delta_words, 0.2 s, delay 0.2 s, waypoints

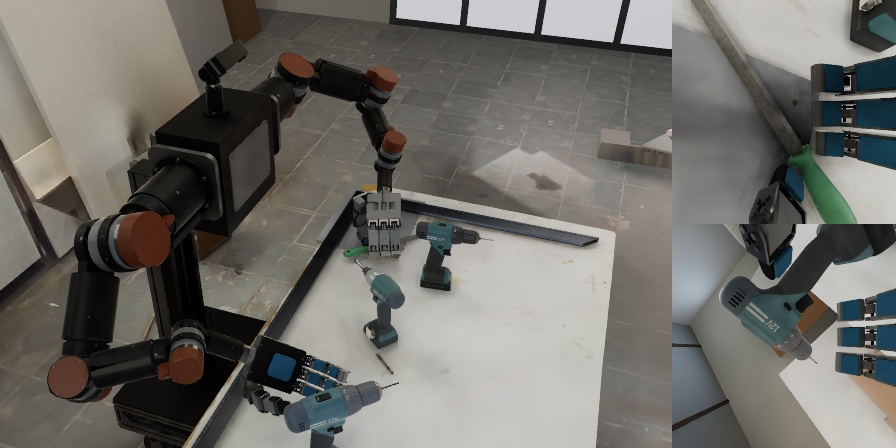R -67 1149 1013, 44 -40 -80, -89 -7 -45, 74, tips -101 -54 143, -121 -144 145, -95 -161 142, -66 -175 139. L 110 1274 1727, 6 100 6, 45 2 -89, 18, tips -100 68 134, -93 106 130, -62 112 121, -33 121 110. Camera 1294, 0 56 83, 100 0 0

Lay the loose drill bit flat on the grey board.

R right 0 tipaway 0 open 3t500500500i500501500m500501500r500501500 L up 20 tipaway 0 open 41t499494503i489518509m485526516r488524519
